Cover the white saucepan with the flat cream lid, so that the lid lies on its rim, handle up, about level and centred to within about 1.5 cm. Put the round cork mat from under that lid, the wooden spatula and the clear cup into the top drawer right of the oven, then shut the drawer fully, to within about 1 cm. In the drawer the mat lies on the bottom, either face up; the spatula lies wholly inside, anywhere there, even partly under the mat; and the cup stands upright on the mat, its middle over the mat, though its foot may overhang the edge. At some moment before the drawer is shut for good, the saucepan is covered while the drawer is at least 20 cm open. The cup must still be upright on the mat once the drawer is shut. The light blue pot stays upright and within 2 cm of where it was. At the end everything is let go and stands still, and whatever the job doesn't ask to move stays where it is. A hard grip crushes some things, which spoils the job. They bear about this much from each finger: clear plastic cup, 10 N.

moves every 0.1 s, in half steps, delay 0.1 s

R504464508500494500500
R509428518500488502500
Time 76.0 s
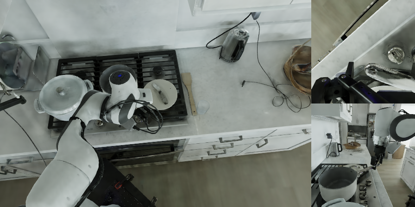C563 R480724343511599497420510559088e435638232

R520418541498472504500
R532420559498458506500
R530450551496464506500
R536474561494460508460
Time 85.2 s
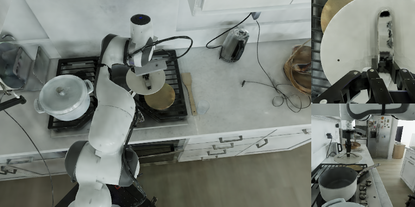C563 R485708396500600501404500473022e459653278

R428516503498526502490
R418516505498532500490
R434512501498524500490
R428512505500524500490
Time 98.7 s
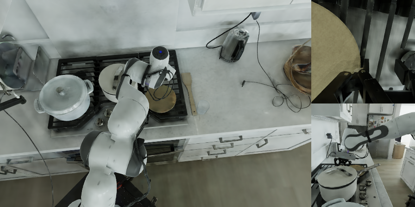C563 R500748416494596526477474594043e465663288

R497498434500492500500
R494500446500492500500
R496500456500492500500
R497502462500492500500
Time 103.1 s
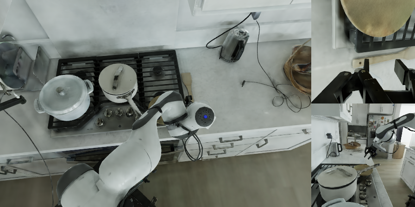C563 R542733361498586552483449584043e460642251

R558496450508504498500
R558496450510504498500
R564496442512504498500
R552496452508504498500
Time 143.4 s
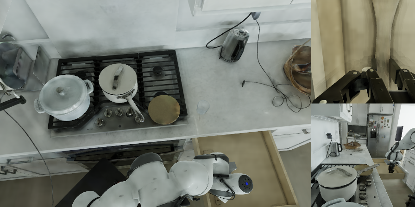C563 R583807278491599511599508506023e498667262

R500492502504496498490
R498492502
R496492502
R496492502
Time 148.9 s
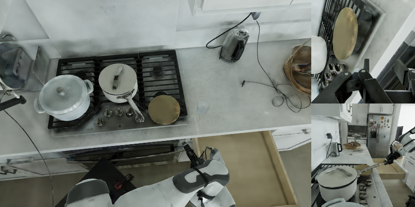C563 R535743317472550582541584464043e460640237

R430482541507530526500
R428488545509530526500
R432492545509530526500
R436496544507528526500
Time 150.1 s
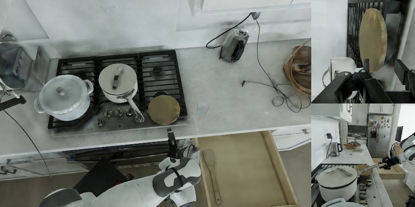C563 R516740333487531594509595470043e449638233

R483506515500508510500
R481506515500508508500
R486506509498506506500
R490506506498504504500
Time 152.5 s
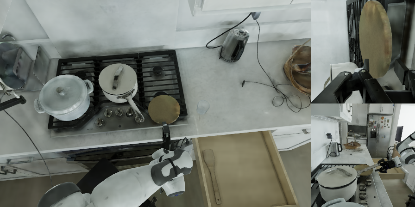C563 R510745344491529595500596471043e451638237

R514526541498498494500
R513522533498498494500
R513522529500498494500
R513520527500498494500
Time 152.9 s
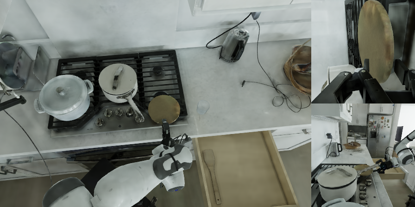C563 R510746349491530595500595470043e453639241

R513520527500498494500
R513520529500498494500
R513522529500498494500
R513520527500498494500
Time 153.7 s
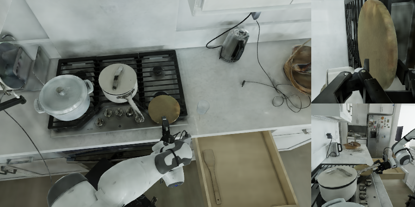C563 R510748353490529595500596471043e455639244

R514514509500498494460
R512514508500498494460
R508512506500500496460
R506506504500500498470
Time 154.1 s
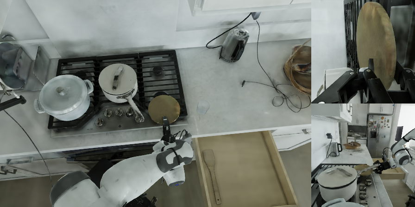C563 R511749354490530595502595470026e456640245

R502500500500500500479
R498504496498500502480
R496508494498500502481
R496508494498500502481
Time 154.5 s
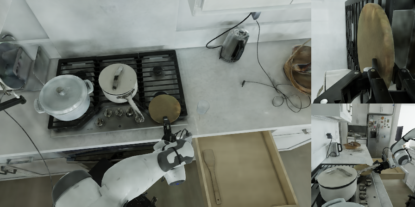C563 R512749355491529595503596471019e457640246

R496508494
R496508494
R496508494
R496508494
R496508494
R496508494
R496508494
R496508494
R496508494
R496508494
R496508494
R496508494
R496484494
R496460492
R497432486
R497408480
R508382456496500500490
R515364435494500498483
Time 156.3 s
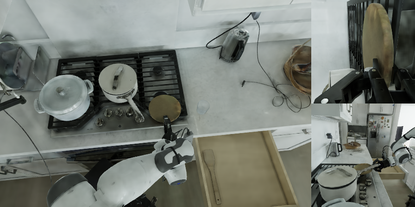C563 R513743354490530595503595470016e454639242

R539384423494502498486
R559408422498502500487
R569430431500502500488
R550450454502500502488
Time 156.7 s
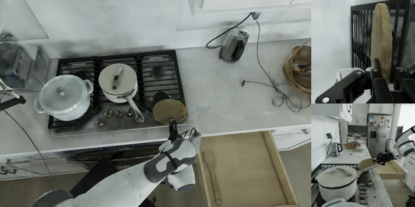C563 R520731345491535593504594465013e446638233

R553454466
R559454472504496502490
R575454469
R563458476504496502490
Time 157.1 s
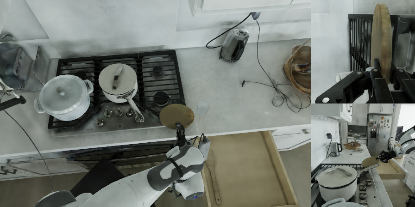C563 R528729338493537593504593463013e447638232

R569460475502496502490
R573462475502494504490
R581460469502494504490
R567462477502494504490
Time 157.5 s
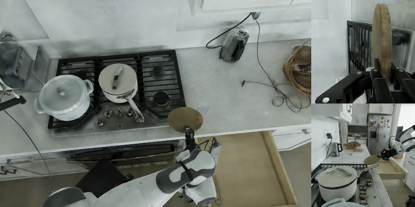C563 R538728333493539592504592461013e451638234

R571468475
R573470473502494502490
R581470467500494502490
R565470472
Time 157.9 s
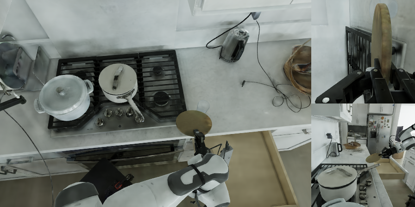C563 R549727328493540591504592460013e457639236

R567472471
R571474469502496502490
R581478463500496502490
R565476472502494502490
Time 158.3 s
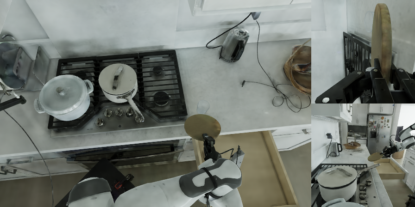C563 R559728323494542591504591458013e463641239

R565480470500494504490
R569484469500494504490
R580486461500494502490
R563482470502494502490
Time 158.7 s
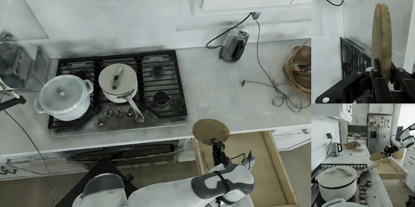C563 R569730318494543590504590457013e470643242

R565486468500494502490
R567490467500494502490
R576494461500492502490
R559488468500492502490
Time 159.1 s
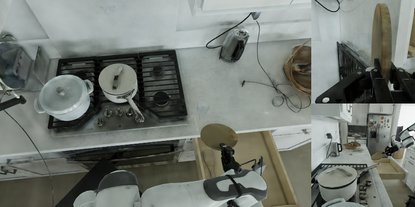C563 R579732312494545589504589455013e478647244

R563494466500492502490
R567496467500494502490
R576498461498494502490
R559492468500494502490
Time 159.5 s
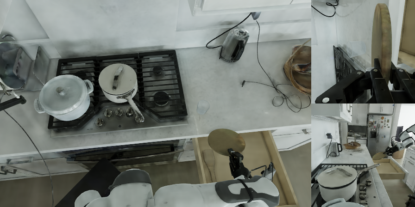C563 R588736307494546588504589454013e486652246

R561492466500492502490
R565494464500492502490
R576496461498492502490
R559492468498494502490
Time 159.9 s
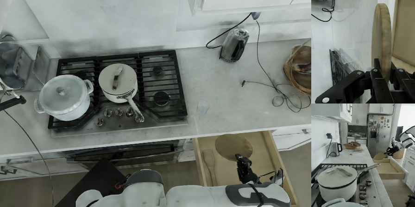C563 R598740301494548588504588453013e494657246

R561500468498494504490
R563506470498494504490
R571512467498492502490
R555502474498492502490
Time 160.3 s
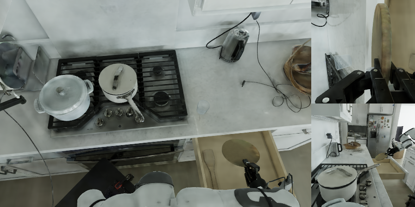C563 R607745296495550587504587451013e501665246

R547518486500492502490
R538532497500494502490
R538544503502494502490
R528526507504494502490
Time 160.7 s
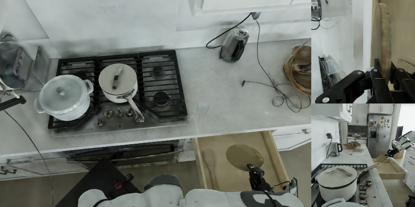C563 R613753292494552585504585448013e508673246

R523530515506496500490
R517532523508496500490
R513542531508496498490
R513526527508498496490
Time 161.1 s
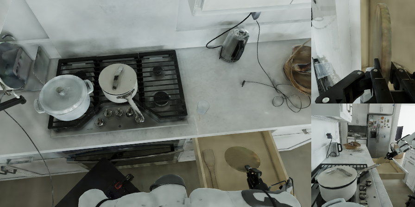C563 R615763293491553584503585447013e512679246

R515530531508498494490
R515532535506498494490
R515534539506498492490
R514542549506498492490
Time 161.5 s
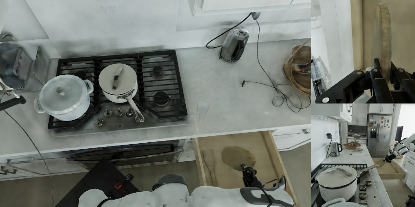C563 R614775297490553584502585447013e515686248

R514542555506498492490
R514530551506498494490
R514524541506498494490
R517514531506500494490
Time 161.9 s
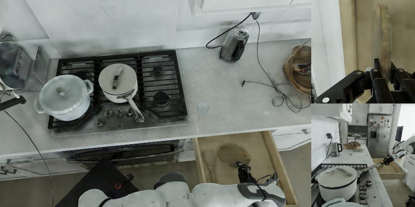C563 R613786303490553585502585447013e517691250

R519510523506500492490
R517508515504500494490
R516514511502498494490
R514520507500498494490
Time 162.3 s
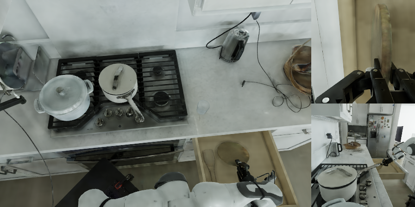C563 R614788305491550586502586450013e518694250

R512524506
R512528504
R510532504
R510534504
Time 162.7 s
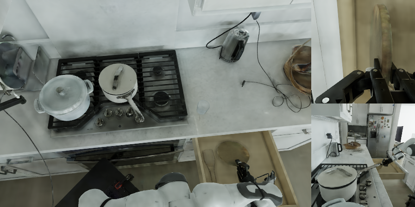C563 R614790305491549586503587451013e518695250

R508532504
R508526504
R508522504
R506518506
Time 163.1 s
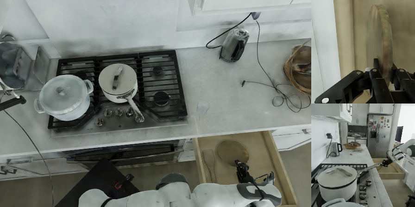C563 R615792305491549587503587451015e519697250

R506516506
R506514506
R506514506
R506514504
R506514504
R506520504496498496519
R506526504496498496519
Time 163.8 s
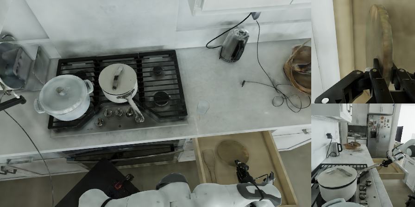C563 R615792305491549587503587451015e519698250

R506536502496498496519
R506532500500496496512
R512508488486496493500
R519490475474496491500
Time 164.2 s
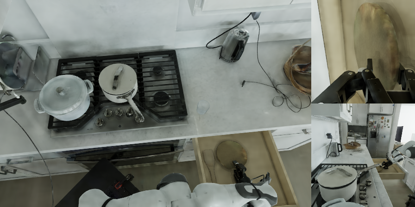C563 R613801304491552585502586448034e519700251

R521476465460496488500
R518474457450496490500
R507432464462498495500
R497390476478500497500
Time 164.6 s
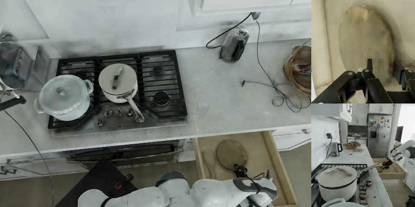C563 R616803299492566575507575434034e518699253

R480358489492492490540
R466342497499482480540
R446338512503472472540
R429342523505464466540
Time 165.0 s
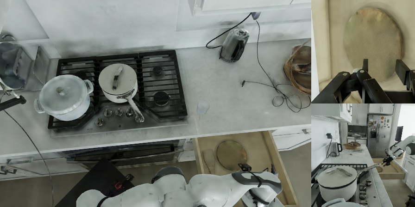C563 R617789297494572569515569429051e514689255

R417348531507460462533
R413354533508458460524
R411362537506458460515
R410368541506458458506
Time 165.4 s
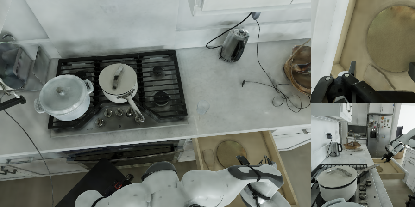C563 R610771302493571570540566436085e506674256

R410378549506458458500
R410386557508458458500
R412402561508460460500
R414414563507462462500
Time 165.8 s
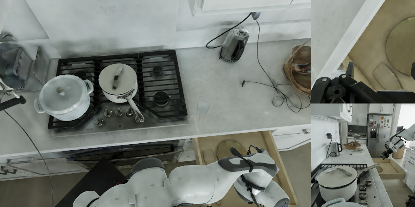C563 R600757311493572569564557448087e496663257

R426430551505470470500
R428438555505470470500
R430442559505470470500
R436446556505472472500
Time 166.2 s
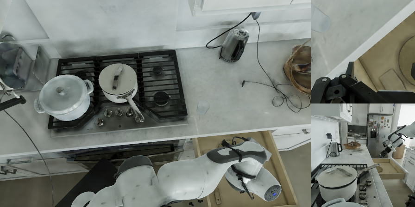C563 R592751320493572569579546460087e488656257

R434444561505472472500
R434444563505470470500
R436446560507472472500
R434446561507470470500
